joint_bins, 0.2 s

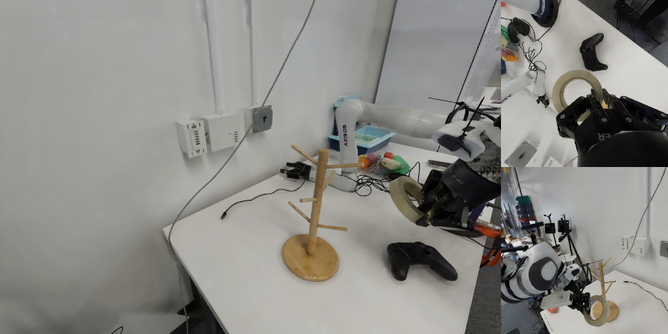R joints -8 -1 1 -153 -51 168 7, 482 -36 218, 33 -21 -92, -52 77 -36, 22. Camera 442 469 525, 70 -55 -44, -63 -78 -3

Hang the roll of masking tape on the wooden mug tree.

124 114 147 127 69 133 194 0
